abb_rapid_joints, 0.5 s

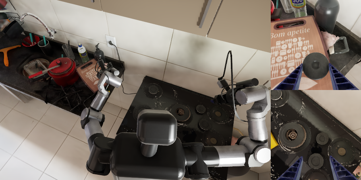R joints -18 -88 -33 -101 -98 102 -93, 362 -419 272, 47 19 -86, 37 -93 0, 52. L joints -59 38 -15 -83 6 87 39, 634 339 171, 72 41 -56, 51 -86 3, 52. Camera -165 38 1162, 54 4 -84, 5 -100 -1
T_ROB_R: MoveAbsJ [-18.0,-87.9,-33.4,-101.3,-98.2,102.4,-92.6], vmax, fine, tool0;
T_ROB_R: g_MoveTo 52.2;
T_ROB_L: MoveAbsJ [-59.5,37.6,-14.9,-82.7,5.8,87.0,38.8], vmax, fine, tool0;
T_ROB_L: g_MoveTo 52.0;

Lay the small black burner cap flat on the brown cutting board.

T_ROB_L: MoveAbsJ [-56.4,36.2,-16.3,-80.3,3.9,81.9,36.9], vmax, fine, tool0;
T_ROB_L: g_MoveTo 39.8;
